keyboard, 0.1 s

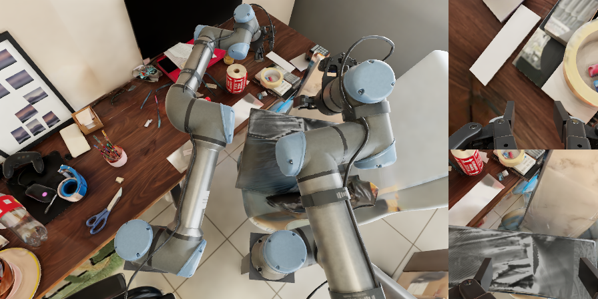R 278 617 456, 5 88 47, 100 -1 -7, 87. L 201 917 987, 38 89 23, -6 27 -96, 42. Camera 1032, 1 89 46, 100 -2 0

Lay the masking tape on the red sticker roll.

L> d1 s1
